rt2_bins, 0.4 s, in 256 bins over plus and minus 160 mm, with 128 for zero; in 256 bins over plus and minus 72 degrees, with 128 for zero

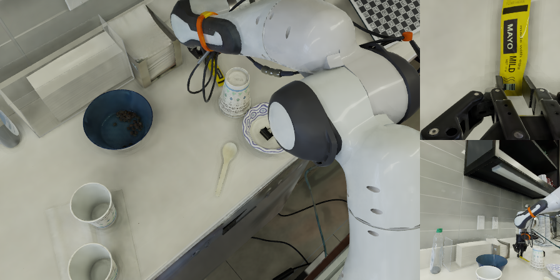R 701 -212 21, 2 0 -100, 28 96 0, 28. Camera 165 233 882, 34 -29 -89, -64 -77 0

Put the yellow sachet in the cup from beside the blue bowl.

0 128 128 141 128 128 128 255
